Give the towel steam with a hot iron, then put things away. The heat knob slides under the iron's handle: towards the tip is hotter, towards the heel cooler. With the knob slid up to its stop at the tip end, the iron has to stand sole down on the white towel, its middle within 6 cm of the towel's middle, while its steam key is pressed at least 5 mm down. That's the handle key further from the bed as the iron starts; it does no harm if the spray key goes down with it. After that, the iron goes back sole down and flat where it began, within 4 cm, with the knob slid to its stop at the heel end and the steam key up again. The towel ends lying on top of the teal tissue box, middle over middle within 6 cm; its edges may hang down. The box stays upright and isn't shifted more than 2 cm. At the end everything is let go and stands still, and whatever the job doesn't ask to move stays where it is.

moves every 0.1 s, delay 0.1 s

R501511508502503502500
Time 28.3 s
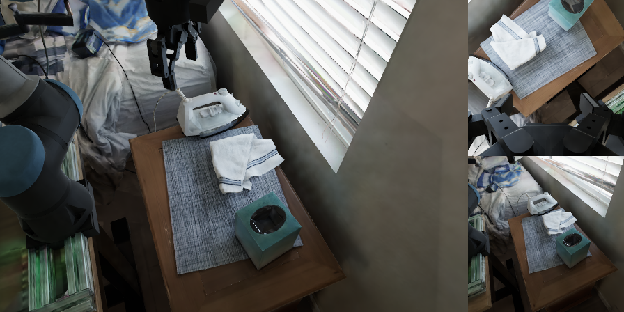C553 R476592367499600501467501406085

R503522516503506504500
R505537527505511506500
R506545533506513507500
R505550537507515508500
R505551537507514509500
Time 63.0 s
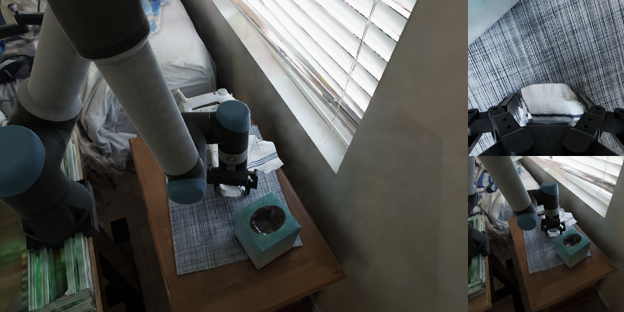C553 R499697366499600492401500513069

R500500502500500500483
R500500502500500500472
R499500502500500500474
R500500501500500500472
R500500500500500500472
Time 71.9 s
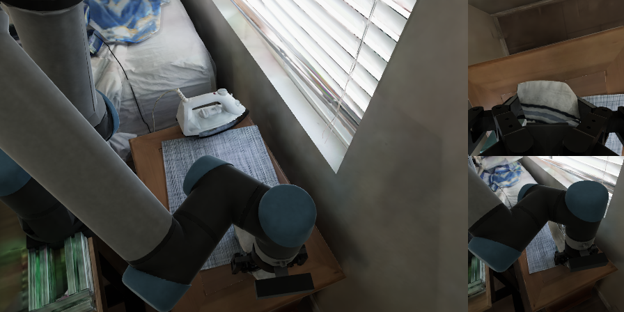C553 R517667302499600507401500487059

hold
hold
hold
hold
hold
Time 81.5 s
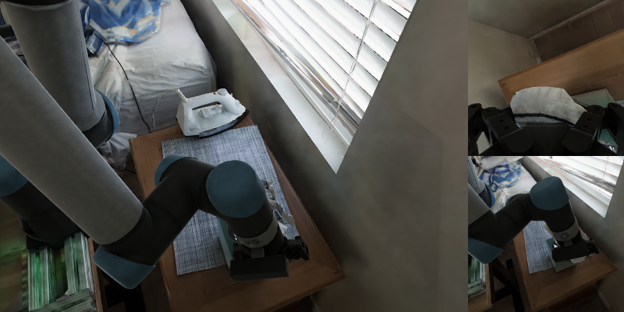C553 R522663303533594495406533503036

R500474504507506483490
R499475503507505484490
R499481502505503489490
R499486501504502493490
R500494501501501497490
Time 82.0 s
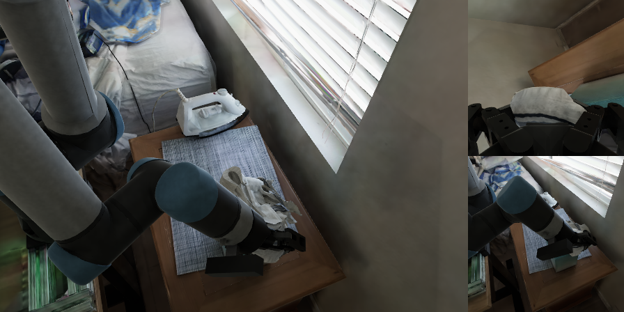C553 R522653305554584501417554514036

R500497500
hold
hold
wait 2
R496501498
R492503497
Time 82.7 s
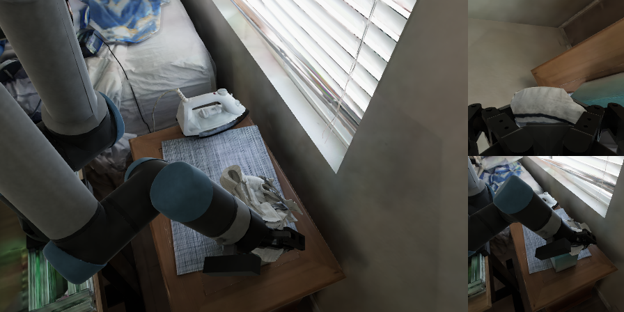C553 R522652305556583501418555514036

R486505495
R483505494
R482505494
R484505494
R489504496
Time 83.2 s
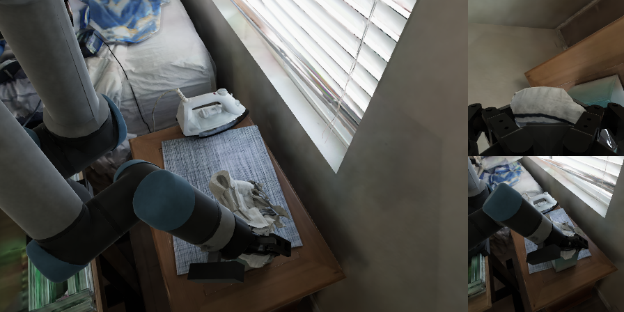C553 R515654303556583501418555515036

R493502497
R497500499
hold
hold
hold
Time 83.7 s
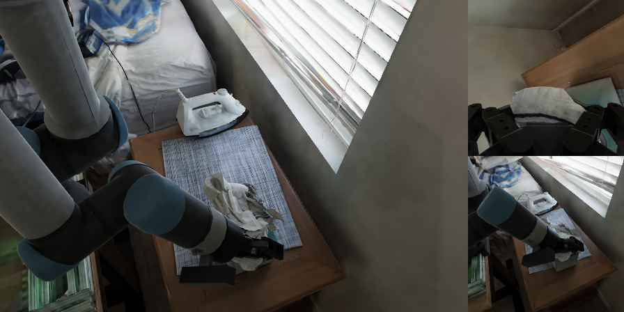C553 R513655302556583501418555515036

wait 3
R495501498
R491501496
R486504494
R484507494
R487512496
R492515498
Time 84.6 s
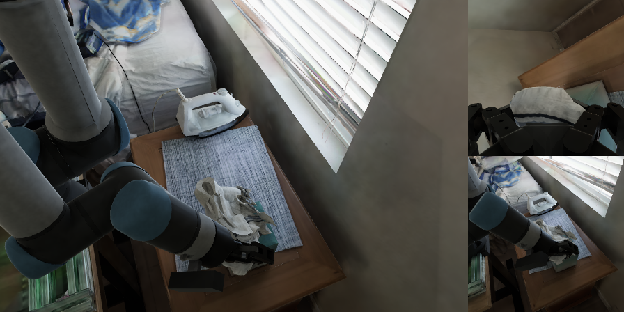C553 R508657300556583501418555514035

R497517499
R498517500
R500513500
R500509501
R500505501
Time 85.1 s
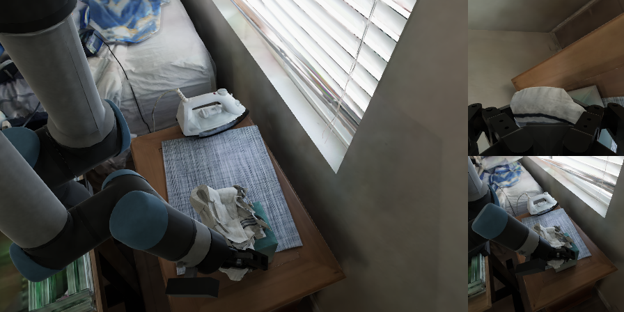C553 R506663300556583501418556514035

R500503501
hold
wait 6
R501496500
R503492500
R511491499
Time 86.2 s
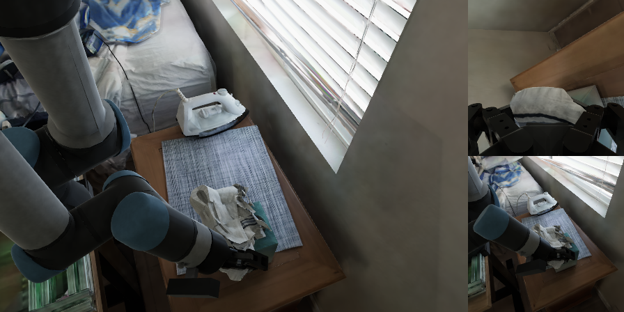C553 R506663300556583501418555515035

R517492498
R521497498
R520501498
R514509499
R507512499
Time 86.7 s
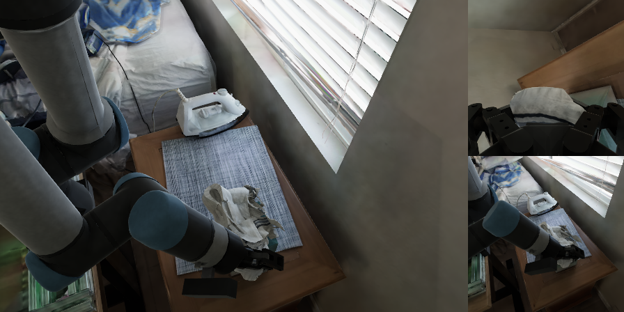C553 R514661299556583501418555515035

R503513501
R505509501500499500490
R508505503500497500490
R510502503500496500490
R511500504500495500490
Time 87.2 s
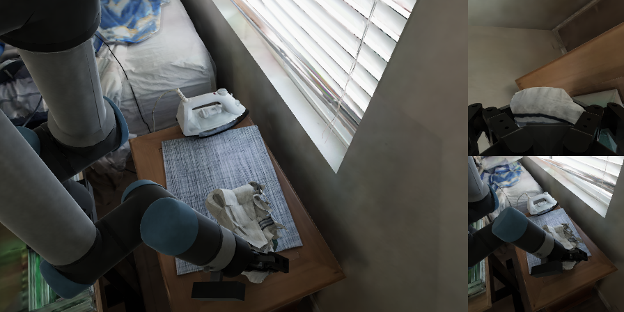C553 R517666300556583502417555513035

R511500504500496500490
R511500505500496500490
R511500505500496500490
R510500504500496500490
R509500504500496500490
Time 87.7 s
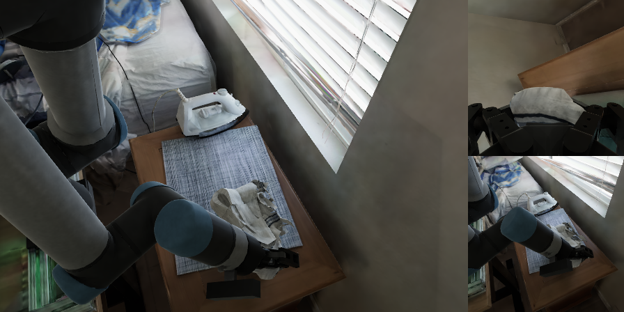C553 R522666302555583506417555508035

R507500503
R505500502500498500490
R502500501
hold
hold
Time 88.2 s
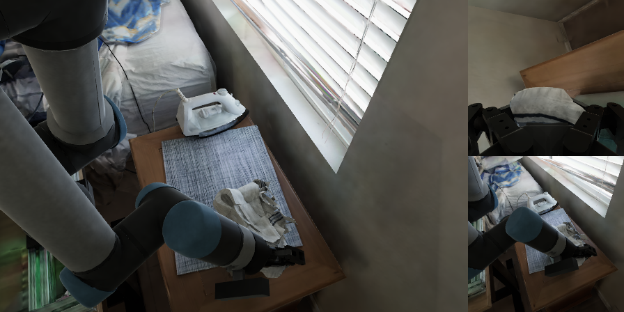C553 R524666303555583508416555505034

hold
R500495500
R500491500
R496487498
R493485496
R488491494
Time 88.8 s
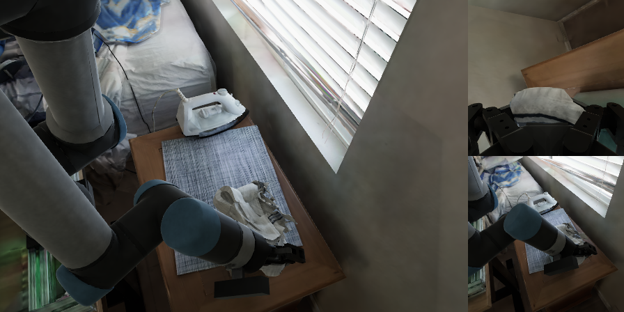C553 R523663303555583508416555505034

R485497493
R488506495
R494508497
R499508499
R499505499
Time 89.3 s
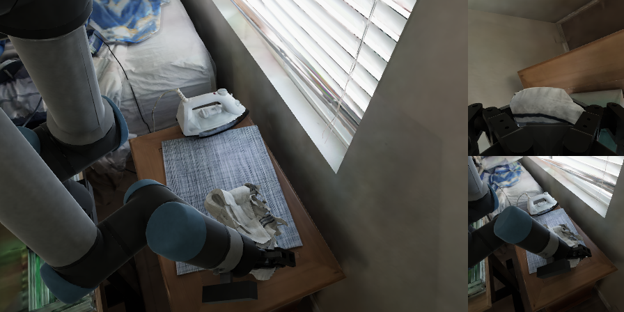C553 R519664301555583508416555505034

R500502499
hold
hold
hold
hold
R499500500500500499540
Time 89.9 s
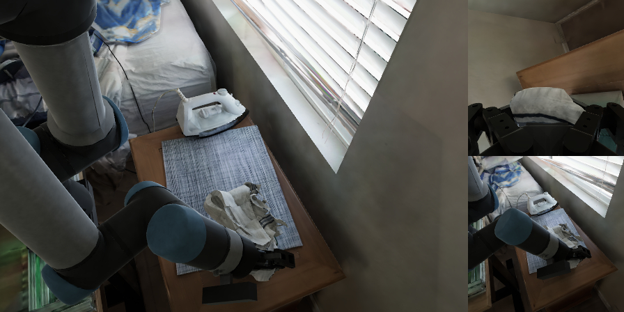C553 R519665301555583508416555505034

R499500500500500499540
R500500500500500500540
R500500500500500500540
R500500500500500500527
R500500500500500500514
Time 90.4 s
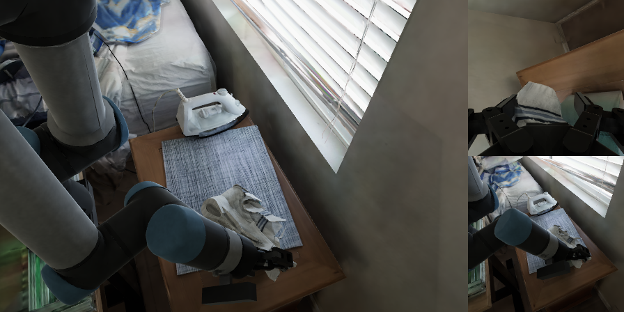C553 R519665301555583508417555505077

hold
hold
hold
hold
hold
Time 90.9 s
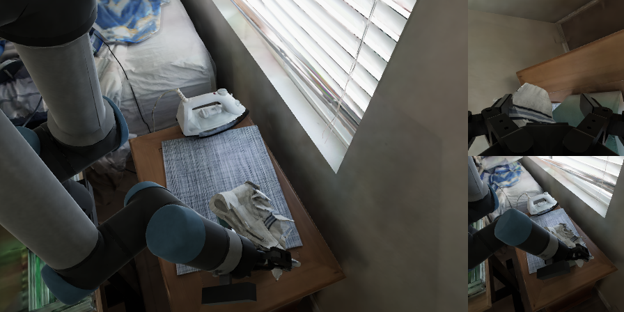C553 R519665301555583508417555505085

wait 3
R500499494
R500499488
R501499480
R501499476
R501499475
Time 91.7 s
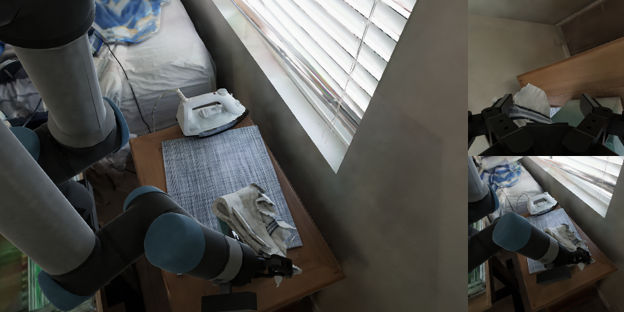C553 R519665296555583508417555505085

R500499476
R500499483
R500499488
R500500495
R501500497
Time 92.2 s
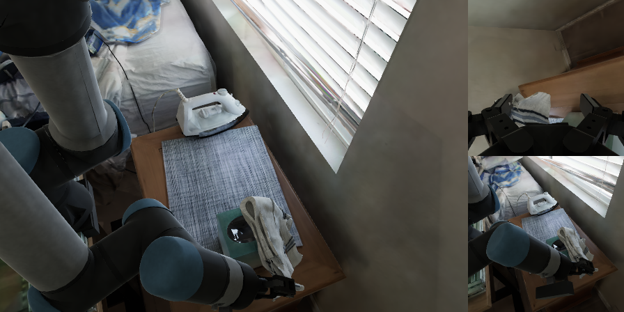C553 R519664288555583508416555505085

hold
hold
hold
hold
hold
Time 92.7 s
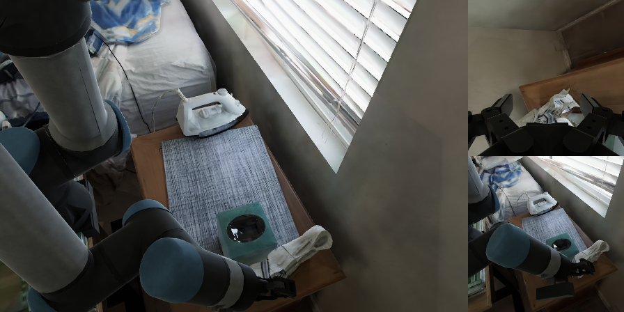C553 R519664288555583508417555505085

hold
hold
hold
hold
hold
